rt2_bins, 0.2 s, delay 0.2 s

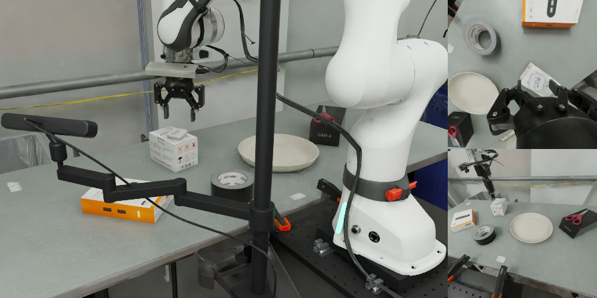R 589 112 159, 0 2 -100, 73 68 2, 72. Camera -486 691 601, 76 -51 -41, -56 -83 0

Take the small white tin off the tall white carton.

0 132 127 125 128 128 128 35
